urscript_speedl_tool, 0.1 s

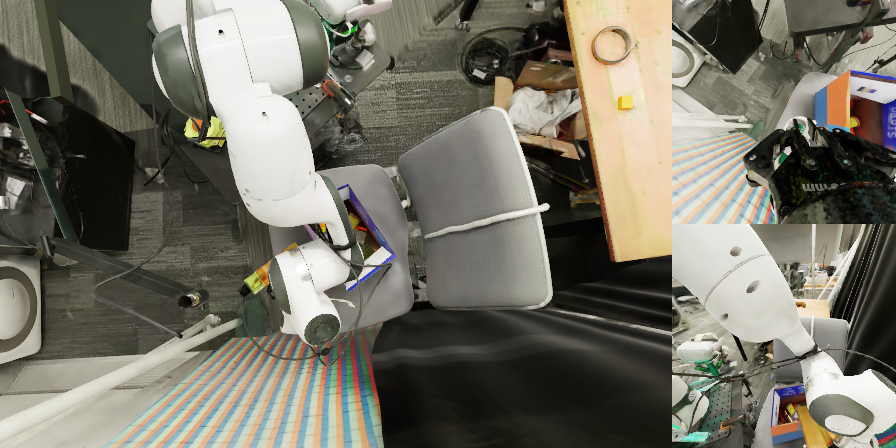R -131 1047 -18, -31 90 30, 80 8 60, 20. Camera 942, 0 100 9, 100 0 0

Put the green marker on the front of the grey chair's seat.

speedl(in_tool([-0.053, 0.000, 0.104, -0.07, -0.05, -0.09]), a=5)
rq_move(254)
